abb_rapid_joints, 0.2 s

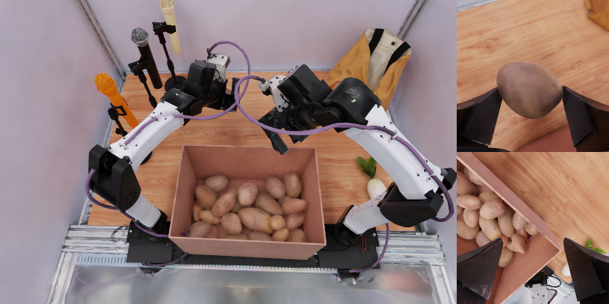R joints 50 84 109 -85 6 7, 192 -98 321, 42 32 -85, 66 -75 5, 91. L joints -31 89 78 -25 -2 -10, 387 78 236, 72 -39 -57, -39 -91 13, 85. Camera -200 15 947, 48 6 -88, 3 -100 -5
T_ROB_R: MoveAbsJ [50.4,83.7,109.2,-85.0,6.2,6.6], vmax, fine, tool0;
T_ROB_R: g_MoveTo 90.9;
T_ROB_L: MoveAbsJ [-30.7,89.0,78.5,-24.6,-1.5,-9.9], vmax, fine, tool0;
T_ROB_L: g_MoveTo 84.7;

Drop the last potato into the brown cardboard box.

T_ROB_R: MoveAbsJ [42.7,81.9,105.7,-77.0,4.3,3.7], vmax, fine, tool0;
T_ROB_R: g_MoveTo 91.0;
T_ROB_L: MoveAbsJ [-36.6,83.4,96.5,-53.3,1.3,-3.6], vmax, fine, tool0;
T_ROB_L: g_MoveTo 43.1;
